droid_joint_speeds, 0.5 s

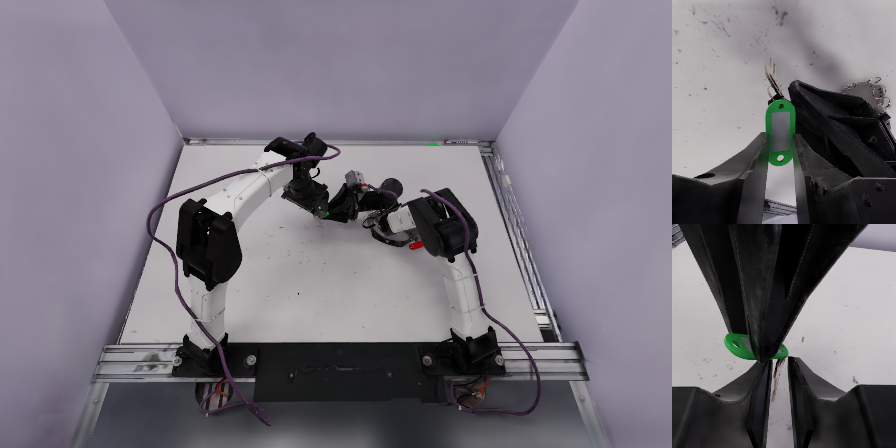R joints 23 138 73 82 -76 14, 379 41 108, -18 98 8, 98 17 5, 11. L joints -30 119 110 -69 1 -86, 365 50 135, 16 -10 -98, 81 -55 19, 20. Camera -110 11 854, 52 -1 -86, -1 -100 0

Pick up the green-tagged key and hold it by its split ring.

[0.00, 0.00, -0.02, 0.01, 0.00, 0.00, 0.89, -0.01, -0.02, -0.04, 0.01, -0.01, -0.01, 1.00]
